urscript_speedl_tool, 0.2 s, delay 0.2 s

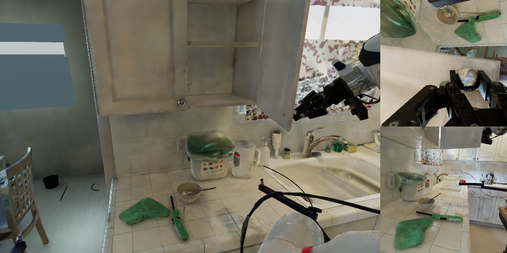R 375 206 757, -69 64 34, -22 27 -94, 33. Camera 730, 0 31 95, 100 0 0

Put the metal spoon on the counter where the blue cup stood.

speedl(in_tool([-0.003, -0.001, 0.000, 0.00, 0.00, 0.04]), a=5)
rq_move(87)
